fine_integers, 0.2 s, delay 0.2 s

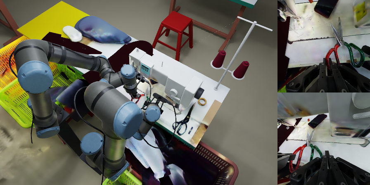R 437 -293 45, 55 26 -79, 15 -96 -21, 1. L 408 -147 54, 13 -1 -99, -8 -100 0, 15. Camera -122 -581 1189, 43 32 -85, 59 -80 0
43731,-29253,4547,-27532,-1224,-8630,69,40849,-14743,5430,31266,-1260,2104,1465

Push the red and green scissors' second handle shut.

40854,-27009,4634,-27531,-1241,-8632,33,40845,-14750,5440,31269,-1263,2102,0
